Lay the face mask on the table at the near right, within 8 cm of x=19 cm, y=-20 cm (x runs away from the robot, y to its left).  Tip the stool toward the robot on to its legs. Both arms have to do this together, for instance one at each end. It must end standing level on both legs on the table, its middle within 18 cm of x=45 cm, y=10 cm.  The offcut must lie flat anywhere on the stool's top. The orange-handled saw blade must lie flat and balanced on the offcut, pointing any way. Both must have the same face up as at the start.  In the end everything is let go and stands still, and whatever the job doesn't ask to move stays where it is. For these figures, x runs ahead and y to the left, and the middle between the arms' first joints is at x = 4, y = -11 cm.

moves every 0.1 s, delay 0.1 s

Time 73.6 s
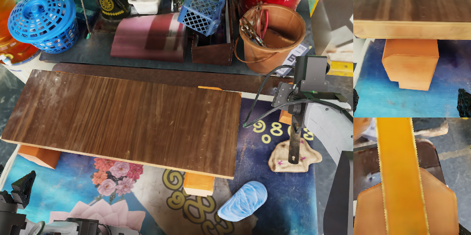C566 R565673336520584550593500463066 L384660290517554582598500480093

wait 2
R500496496
R501492492
R500485484
R500479480
R496474477
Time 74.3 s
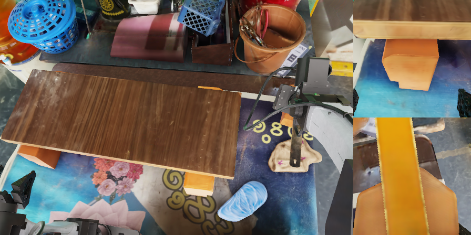C566 R565671333520584550593500462066 L384660290517554582598500480093

R492472474
R485473474
R479474473
R472477476497500500490
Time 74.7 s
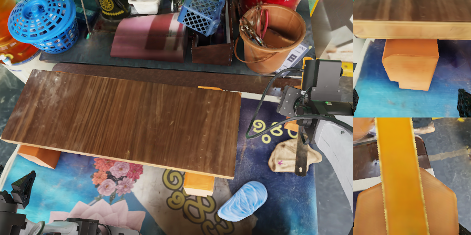C566 R563660326520583552593501463066 L384660290517554582598500480093

R469479477496502500490
R469480480497504500490
R469477484498505499490
R468471491500506499490
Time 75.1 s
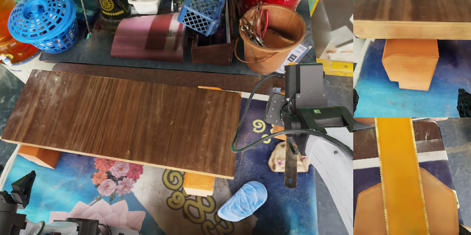C566 R552655319517585549594500467066 L384660290517554582598500480093

R467468495502506499490
R467469497503506499490
R467473495503507499490
R466476495502507499490
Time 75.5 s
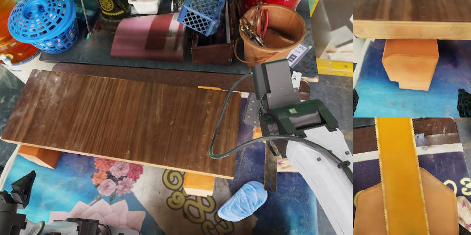C566 R539648317516586549595500468066 L384660290517554582598500480093

R465477497502507499490
R465482499501508498490
R464488501500508497490
R464496501499508497490
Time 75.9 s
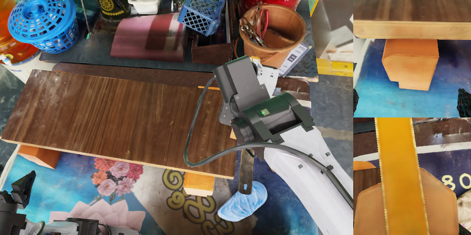C566 R525641315515584551595502468066 L384660290517554582598500480093

R464498500499507496490
R464499500500507496490
R463501501501507496490
R477502502501507496490
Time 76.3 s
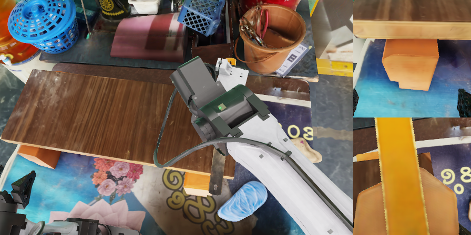C566 R512640315515585550595502468066 L384660290517554582598500480093

R481505502501507496490
R484507502501507496490
R483506503501506496490
R482509502501504496490
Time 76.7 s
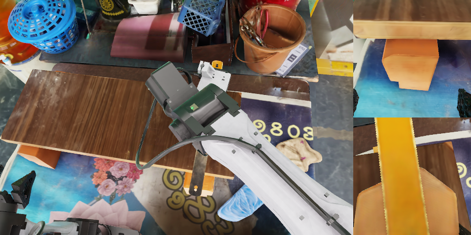C566 R504642315516585549594502466066 L384660290517554582598500480093

R487510503502504496490
R491510504502504496490
R494508505502504496490
R496509505502504496490
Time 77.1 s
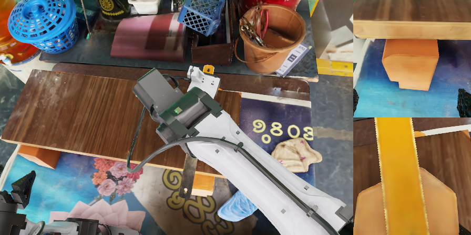C566 R500644314517586548594501465066 L384660290517554582598500480093

R497510506503504496490
R497512506503503496490
R497513506502503496490
R499516504502503495490
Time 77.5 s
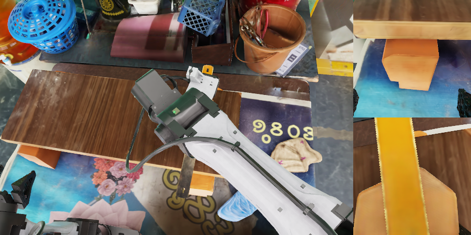C566 R499644314516586549593502464066 L384660290517554582598500480093

R499517503501503495490
R500516503501503495490
R499513504501502495490
R499512504501502495529
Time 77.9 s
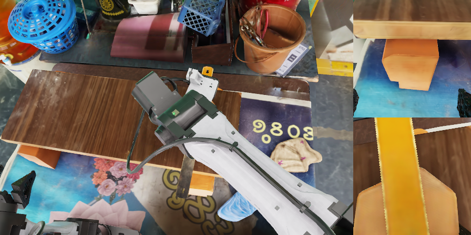C566 R499646314517585549593503464066 L384660290517554582598500480093

R500512503501502495529
R500512503501502495526
R501513501500502494500
R501513500499502495500
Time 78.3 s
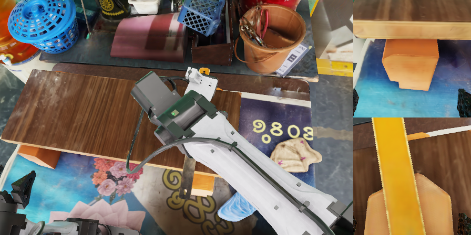C566 R499646315517584551593503464093 L384660290517554582598500480093

R502510499499502496500
R502505499
hold
hold
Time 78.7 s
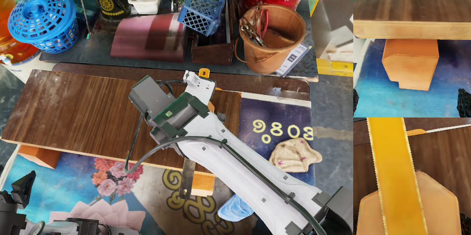C566 R499649315521584550593499462093 L384660290517554582598500480093

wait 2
R499495495
R498489492
R496480487
R495470484
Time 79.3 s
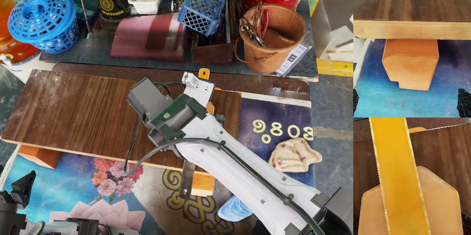C566 R498649314522584550593499462093 L384660290517554582598500480093

R493461483
R495457481
R499460481
R502464482
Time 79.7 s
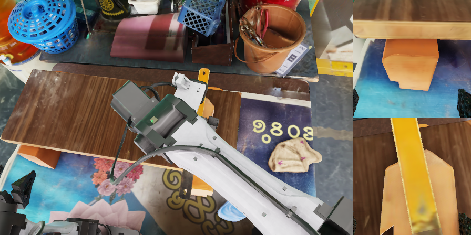C566 R494641310521584550593499463093 L384660290517554582598500480093

R505472487
R506478492
R507483495
R505483497
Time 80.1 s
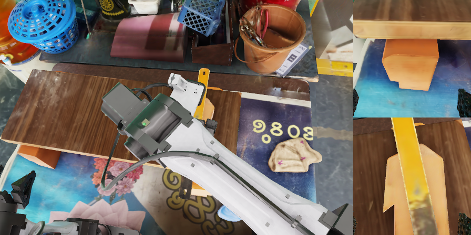C566 R494638307523584549593497463093 L384660290517554582598500480093

R503483498
R503483498502500503500
R502484499502500503500
R503488499
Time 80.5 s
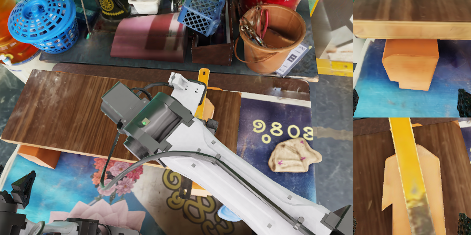C566 R494636306523584549593497462093 L384660290517554582598500480093

R502491499
R501497500
hold
hold
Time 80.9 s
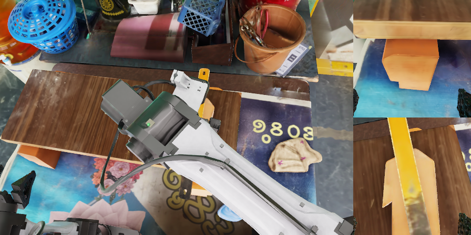C566 R495633306521584550593499462093 L384660290517554582598500480093

hold
hold
hold
hold
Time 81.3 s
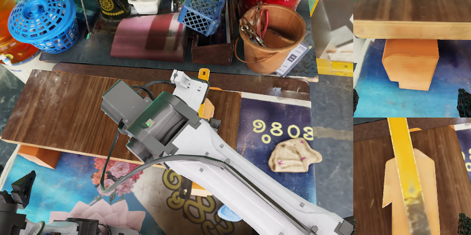C566 R495633306521584550593499462093 L384660290517554582598500480093

hold
hold
hold
hold
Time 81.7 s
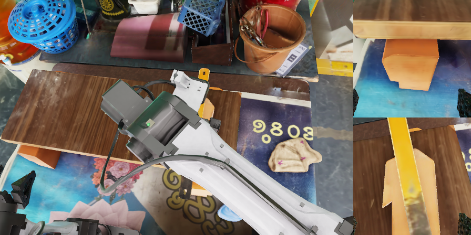C566 R495633306521584550593499462093 L384660290517554582598500480093

hold
hold
hold
hold
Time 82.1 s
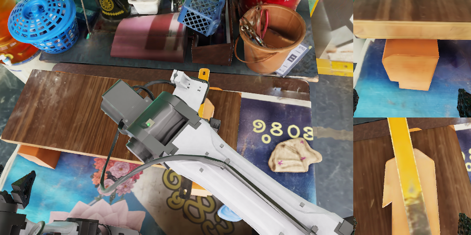C566 R495633306521584550593499462093 L384660290517554582598500480093

done
